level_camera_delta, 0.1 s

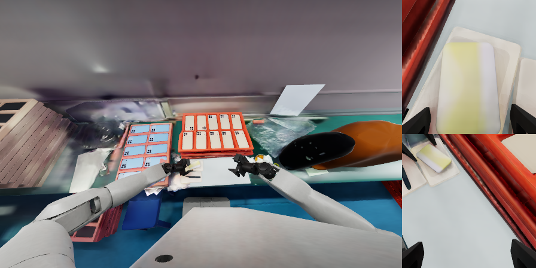R 201 731 200, -62 70 36, 50 0 87, 76. L -85 898 228, 71 66 25, 33 0 -94, 70. Base. Head 0 60. Camera 929, 0 86 51, 100 0 0

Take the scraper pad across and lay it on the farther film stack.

R500500500500500500501 L506477495500499499501 B500500500
